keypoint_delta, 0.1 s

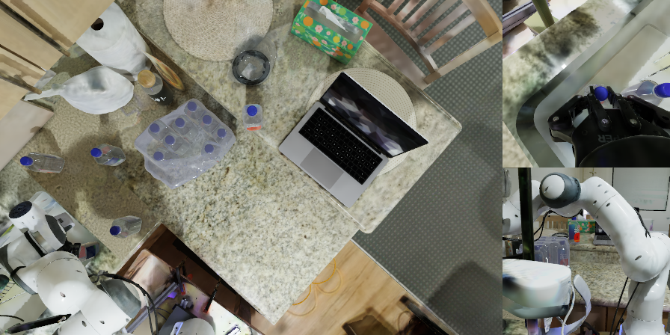R -686 1304 -278, 4 81 -59, -100 2 -4, 31. Camera 1481, 0 100 5, 100 0 0

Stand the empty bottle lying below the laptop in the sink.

R498503502468504503529503505
